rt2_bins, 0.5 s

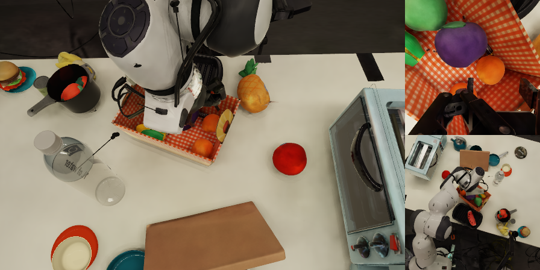R 511 -251 107, -11 31 -95, -8 95 32, 65. Camera 806 -366 631, -42 16 -89, 38 92 -2

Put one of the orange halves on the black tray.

0 126 137 101 128 125 126 62
